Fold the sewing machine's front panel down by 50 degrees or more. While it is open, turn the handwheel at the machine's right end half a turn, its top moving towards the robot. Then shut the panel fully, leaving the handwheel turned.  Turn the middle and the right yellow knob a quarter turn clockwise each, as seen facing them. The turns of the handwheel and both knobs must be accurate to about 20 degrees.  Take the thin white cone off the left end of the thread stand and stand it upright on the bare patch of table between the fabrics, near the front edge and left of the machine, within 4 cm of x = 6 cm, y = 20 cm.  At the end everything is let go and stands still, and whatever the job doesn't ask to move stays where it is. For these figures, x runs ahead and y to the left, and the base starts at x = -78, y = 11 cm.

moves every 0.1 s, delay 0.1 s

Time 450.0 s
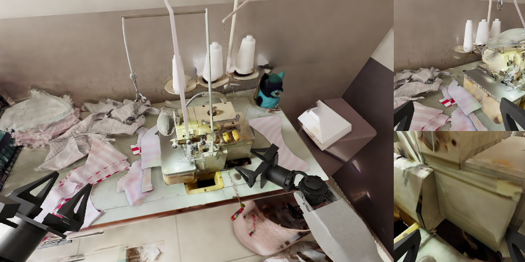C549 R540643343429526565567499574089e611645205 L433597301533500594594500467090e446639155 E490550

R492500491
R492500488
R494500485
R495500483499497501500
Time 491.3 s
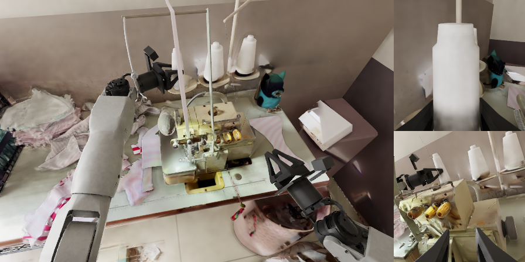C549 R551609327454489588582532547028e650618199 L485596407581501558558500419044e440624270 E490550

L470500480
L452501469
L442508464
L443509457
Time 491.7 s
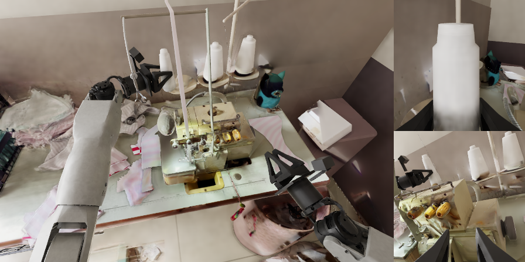C549 R551609327454489588582532547028e650618199 L474593399581499558558500419044e433626263 E490550

L447509454
L460510455500496501500
L476511467499495501500
L483513467499494500500
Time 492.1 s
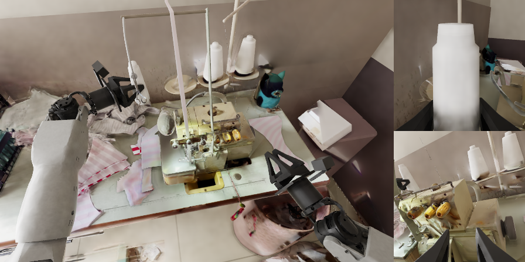C549 R551609327454489588582532547028e650618200 L453594382579500561561501421044e422631248 E490550

L490511473499496500500
L486507467500494500500
L486510472499494500500
L485510466500494500500
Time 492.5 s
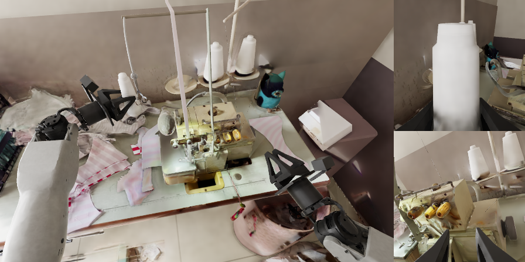C549 R551609327454489588582532547028e650618199 L448597371574500567567500426044e421636234 E490550

L489512470499495500500
L490513465499494500500
L491512470499494500500
L490511465500494500500
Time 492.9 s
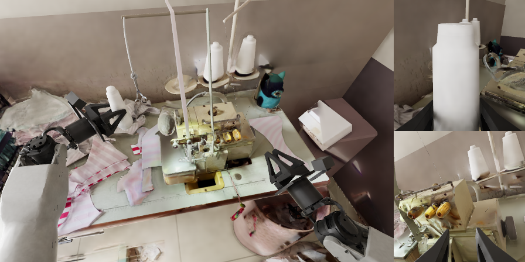C549 R551609327454489588582532547028e650618199 L443599359568500573573500432044e421640220 E490550

L492513469499495500500
L493514467499493500500
L495514470499492500500
L497513466500492500500
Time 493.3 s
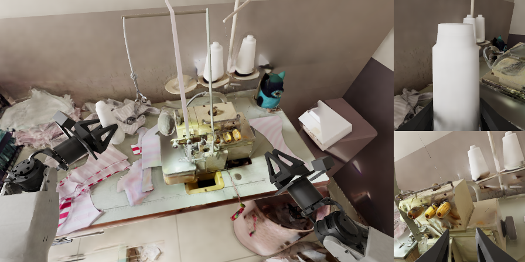C549 R551609327454489588582532547028e650618199 L439603347561500579579500439044e423643205 E490550

L498515468499492500500
L498517465499491500500
L499516468500492500500
L499516465500492499500
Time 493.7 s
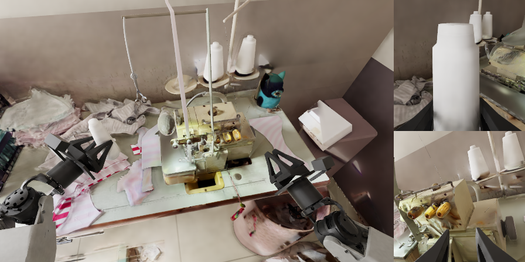C549 R551609327454489588582532547028e650618199 L437607335551500586586500449044e430645189 E490550

L500516468499492499500
L499517465500491500500
L500516469500491500500
L498518466499490499500
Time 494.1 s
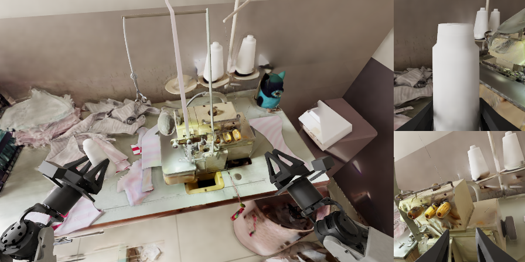C549 R551609327454489588582532547028e650618200 L436612323540500591591500460044e440644173 E490550

L499517469499492499500
L499528475500494500500
L500541483500496500500
L499540491
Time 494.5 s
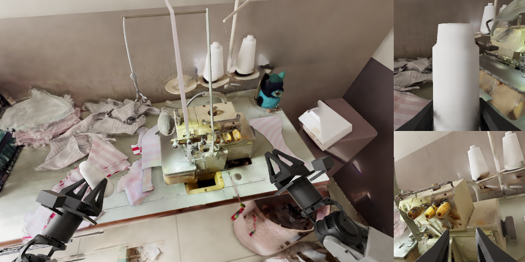C549 R551609327454489588582532547028e650618200 L435619312531499595595501469044e450642159 E490550

L500537497
L500523500
L501513500
L501505500
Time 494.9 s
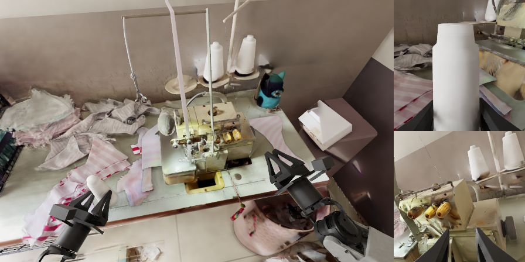C549 R551609327454489588582532547028e650618200 L434632310529501596596499471044e454641156 E490550

L501503500
L502502500
L502502500
L502501500
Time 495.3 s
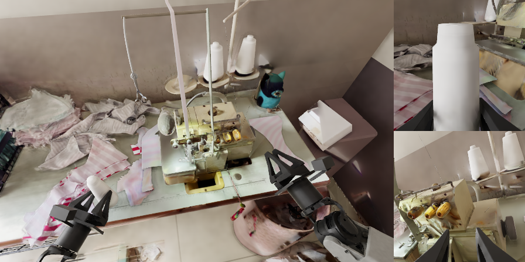C549 R551609327454489588582532547028e650618200 L434632310529500596596500471044e454641156 E490550

hold
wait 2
L500503500
L500505500
L500507500
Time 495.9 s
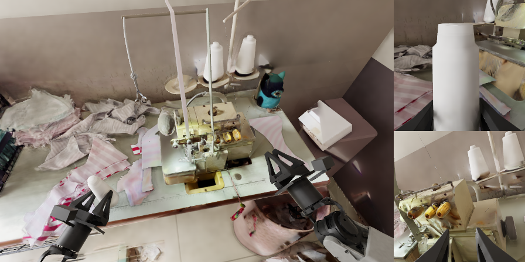C549 R551609327454489588582532547028e650618200 L435632310529500596596500471044e454641156 E490550

L500507500
L500507500
L500507500
L500507500
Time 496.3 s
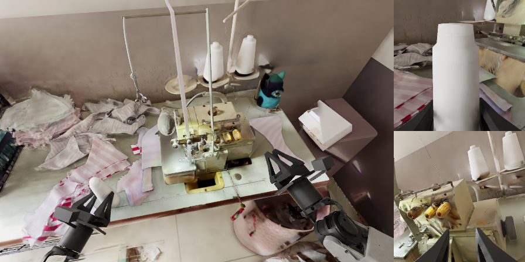C549 R551609327454489588582532547028e650618200 L435634310529500596596500471044e455641156 E490550

L500506500
L500506500
L499506500
L500507500
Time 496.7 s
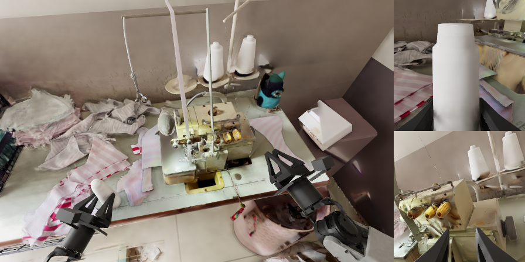C549 R551609327454489588582532547028e650618200 L435636310530499596596500470044e455641156 E490550

L500509500
L500500500500500500500
hold
hold
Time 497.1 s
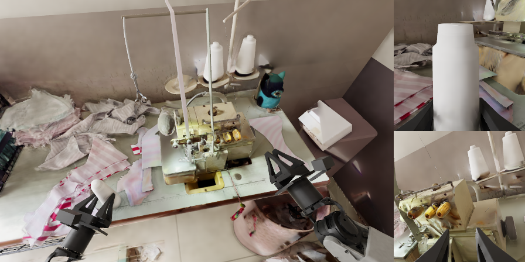C549 R551609327454489588582532547028e650618200 L435636310530497595596501470044e455641156 E490550

hold
L500502500500500500533
L500501500500500500533
L499501500500500500523
L500500500500500500505
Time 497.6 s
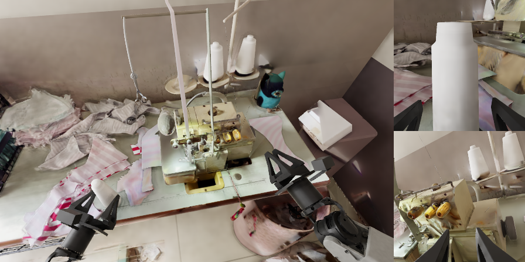C549 R551609327454489588582532547028e650618200 L435637310530498595595501470074e456641156 E490550

hold
hold
hold
L496500490500500500515
L493500479500500500515
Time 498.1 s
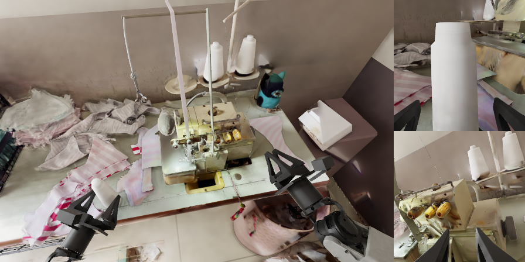C549 R551609327454489588582532547028e650618200 L435637310530498595595501470079e456641155 E490550

L490498468500500500509
L490494464
L492492467
L491482465
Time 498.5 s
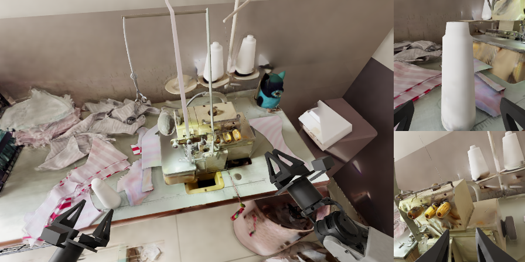C549 R551609327454489588582532547028e650618200 L431636299530498595595501470090e456636147 E490550

L490471461
L492459467
L496457476e513490486
L501473488e513499497
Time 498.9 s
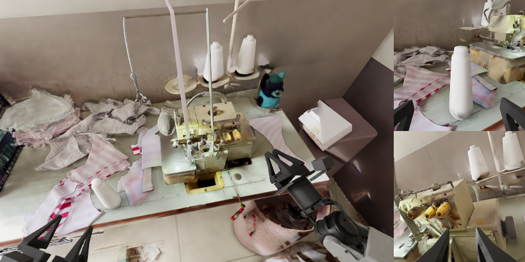C549 R551609327454489588582532547028e650618200 L426624286530499595595501470090e457629137 E490550

L502488497
L502500501
hold
hold
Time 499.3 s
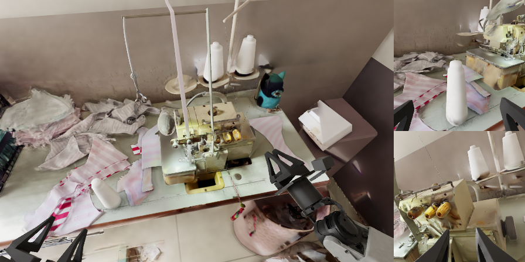C549 R551609327454489588582532547028e650618200 L427618284530498595595501470090e461629136 E490550

hold
hold
hold
hold
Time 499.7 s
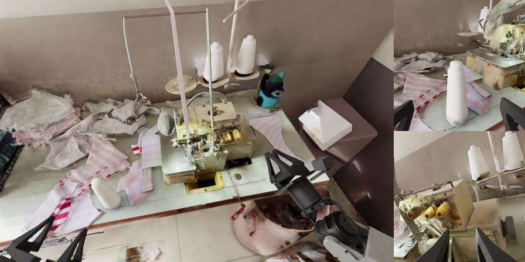C549 R551609327454489588582532547028e650618200 L427618284530498595595501470090e460629136 E490550

hold
hold
hold
hold
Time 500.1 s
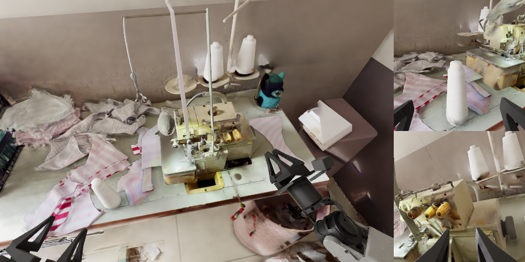C549 R551609327454489588582532547028e650618200 L427618284530498595595501470090e460629136 E490550

hold
hold
hold
hold
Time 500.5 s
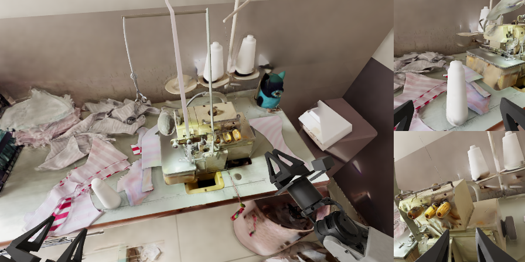C549 R551609327454489588582532547028e650618200 L427618284530498595595501470090e460629136 E490550

done
